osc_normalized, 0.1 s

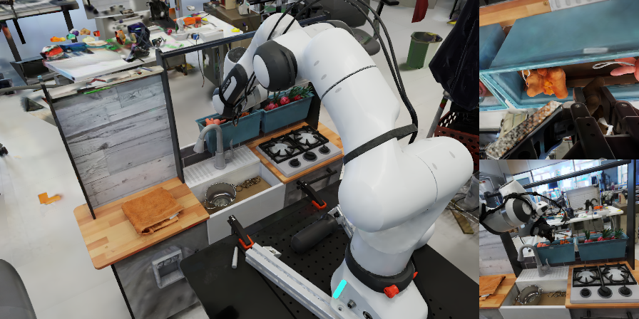R 814 -123 318, 45 -19 -87, 20 97 -10, 22. Camera -240 464 1072, 66 -39 -64, -51 -86 0

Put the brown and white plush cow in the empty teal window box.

[-0.004, 0.002, -0.052, 0.000, 0.000, 0.000, 1.00]
